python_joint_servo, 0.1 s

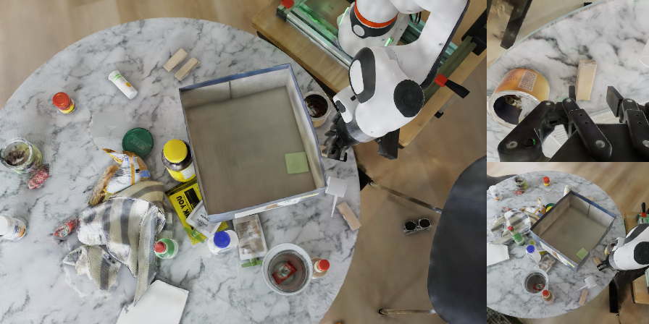R joints -27 -10 57 -164 -25 158 110, 327 138 74, 14 -23 -96, 84 54 0, 45. Camera 752 231 1223, -20 -18 -96, -68 74 0
arm.servo_j([-0.463, -0.170, 0.986, -2.865, -0.440, 2.766, 1.926])
arm.gripper.move(0.045)

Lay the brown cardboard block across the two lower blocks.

arm.servo_j([-0.496, -0.161, 1.007, -2.865, -0.478, 2.783, 1.958])
arm.gripper.move(0.044)
